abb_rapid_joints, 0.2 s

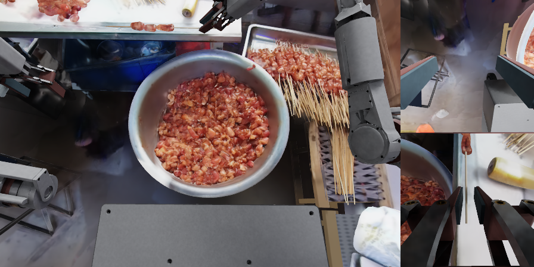R joints 156 -102 -85 -40 26 88 -81, 697 6 520, 20 61 -77, 98 -6 21, 17. L joints -121 -88 101 -115 -14 143 -18, 475 391 526, 2 -2 -100, -3 -100 2, 78. Camera 215 9 953, 35 2 -94, 0 -100 -2
T_ROB_R: MoveAbsJ [155.7,-101.7,-85.1,-40.4,26.3,87.7,-81.0], vmax, fine, tool0;
T_ROB_R: g_MoveTo 16.8;
T_ROB_L: MoveAbsJ [-120.6,-88.4,101.1,-115.0,-13.6,142.6,-18.2], vmax, fine, tool0;
T_ROB_L: g_MoveTo 78.2;

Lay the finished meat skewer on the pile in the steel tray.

T_ROB_R: MoveAbsJ [155.9,-100.9,-87.4,-39.9,28.7,87.5,-80.5], vmax, fine, tool0;
T_ROB_R: g_MoveTo 16.3;
